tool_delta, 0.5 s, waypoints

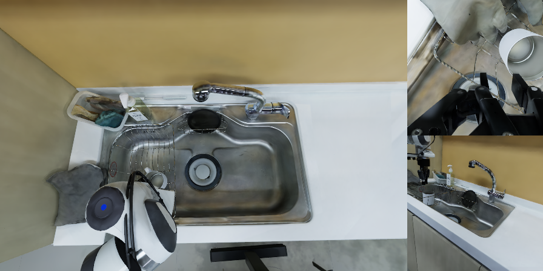R -160 667 -30, 1 100 0, -62 0 79, 34. Camera 736, 0 96 28, 100 0 0

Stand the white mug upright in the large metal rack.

done
